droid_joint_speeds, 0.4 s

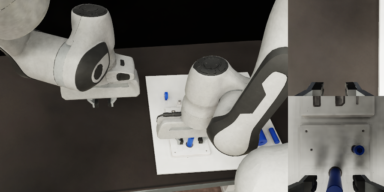R joints -34 16 31 -162 -60 171 105, 315 -180 41, 0 0 -100, -6 -100 0, 47. L joints -9 7 -16 -147 3 153 21, 408 57 129, 0 0 -100, -6 -100 0, 27. Camera -98 27 708, 66 -11 -74, -14 -99 2

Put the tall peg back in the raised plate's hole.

[-0.04, 0.01, 0.03, 0.01, -0.04, 0.00, 0.03, 0.96, 0.00, 0.00, 0.00, 0.00, 0.00, 0.00, 0.00, 0.65]
